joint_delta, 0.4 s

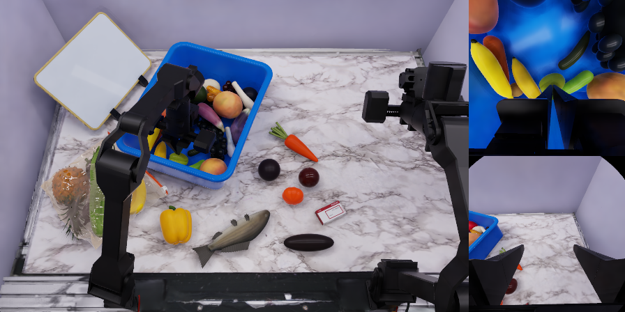R joints -2 70 74 -44 0 1, 354 -314 281, 77 -3 -63, -4 -100 0, 86. L joints -19 126 105 -82 -1 1, 356 190 55, -19 9 -98, -34 -94 -2, 1. Camera -165 41 948, 49 0 -87, 1 -100 0

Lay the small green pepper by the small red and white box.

L496485512513503501553
